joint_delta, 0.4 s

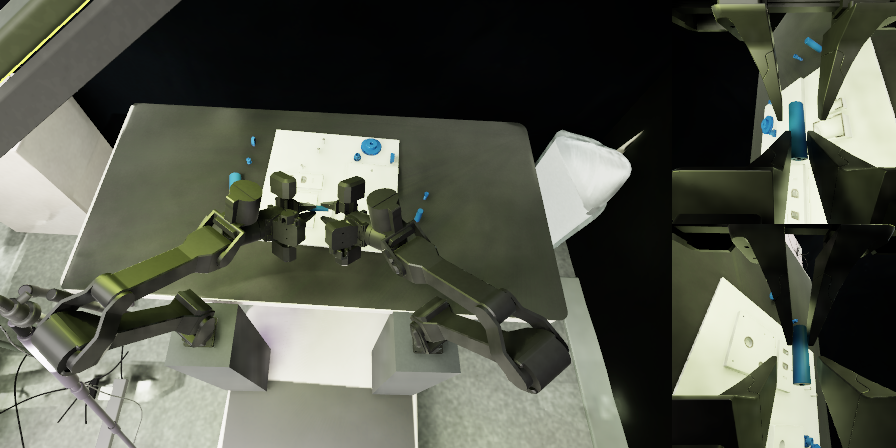R joints 36 58 22 12 -16 -69, 238 -19 146, 54 74 -39, 58 0 81, 30. L joints -37 60 25 10 16 70, 240 14 150, 53 -74 -41, -59 2 -81, 9. Camera -190 -45 887, 47 0 -88, 3 -100 1

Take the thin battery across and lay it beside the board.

R499498499500505501499 L500500500500500500491
